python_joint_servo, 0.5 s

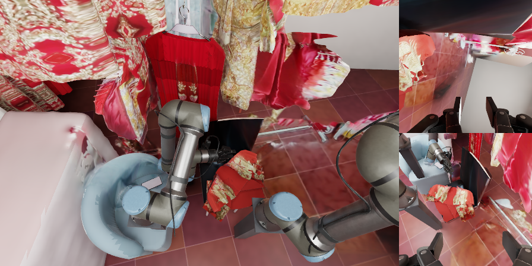R joints -144 -106 -63 -125 119 -132, 293 -710 1232, 19 58 -79, 95 -32 0, 88. L joints -103 -160 -130 76 32 -74, 351 -146 790, 27 -92 -28, 27 -21 94, 40. Camera -191 47 1896, 52 1 -85, 4 -100 1
right.servo_j([-2.508, -1.855, -1.099, -2.177, 2.069, -2.302])
right.gripper.move(0.088)
left.servo_j([-1.799, -2.784, -2.262, 1.331, 0.558, -1.287])
left.gripper.move(0.040)

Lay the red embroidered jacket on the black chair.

right.gripper.move(0.087)
left.servo_j([-1.801, -2.767, -2.272, 1.324, 0.559, -1.289])
